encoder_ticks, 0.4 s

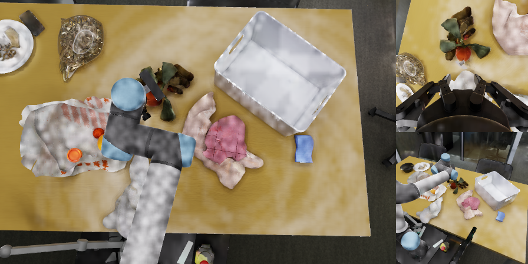R joints -184 -76 88 -111 -79 42, 636 138 168, 18 18 -97, -68 -69 -25, 63. Camera 420 -98 1050, 17 2 -99, 16 -99 1
-45,1182,3045,783,1151,2522,63

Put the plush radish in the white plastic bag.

-93,1238,3035,733,1181,2469,63
